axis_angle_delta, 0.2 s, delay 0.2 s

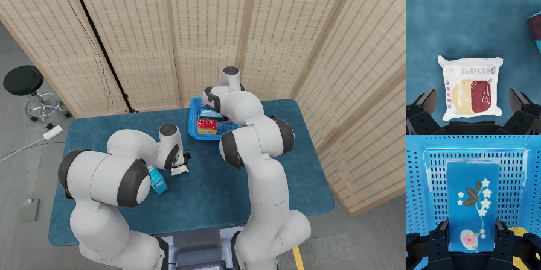R 660 -186 114, 0 0 -100, -99 12 0, 46. L 406 90 63, -1 -1 -100, -23 97 0, 85. Camera -94 -15 1181, 51 -3 -86, -7 -100 0

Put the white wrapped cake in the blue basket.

right position: 0.1 0.3 -6.6; rotation: -0.43 0.57 0.70 0.2; gripper: 4.6
left position: 0.7 -0.2 -4.6; rotation: 0.32 -0.32 0.89 0.9; gripper: 8.5
